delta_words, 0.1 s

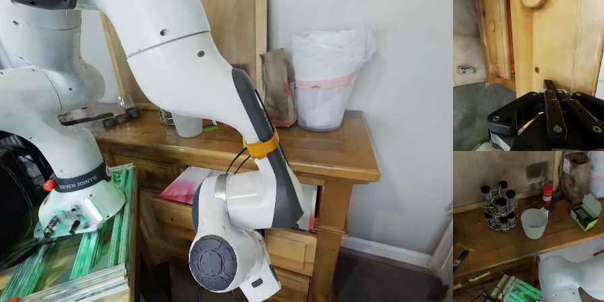R 46 508 416, 25 71 66, 30 -71 64, 0. Camera 344, -4 46 89, 100 9 0

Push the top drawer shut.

R right 33 down 11 away 58 tipnear 1 tipright 1 close 1
